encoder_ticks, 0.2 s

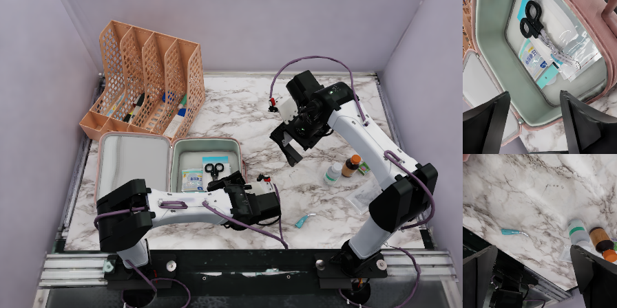R joints 28 96 97 -77 -4 -18, 278 -151 207, 17 18 -97, 73 -69 0, 86. L joints -75 96 63 -51 -48 -12, 192 80 114, 74 15 -65, -54 -44 -71, 61. Camera -172 50 968, 50 -1 -87, -1 -100 1
2368,3143,3150,1176,2004,1840,86,1195,3139,2764,1463,1498,1914,61

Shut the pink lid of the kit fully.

2368,3143,3150,1176,2004,1840,86,1168,3150,2775,1471,1441,1888,62
